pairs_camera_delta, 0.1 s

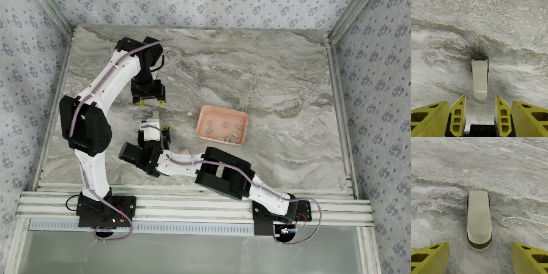R -185 -30 931, -5 -67 74, 100 -5 2, 54. L -191 -123 884, 1 45 89, 100 -7 3, 53. Camera 909, 0 -31 -95

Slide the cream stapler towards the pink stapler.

R: position x=-4 y=-5 z=+15 rotation rx=-0.7 ry=+0.6 rz=-0.8 grip=-1 | L: position x=+0 y=+0 z=+0 grip=-1
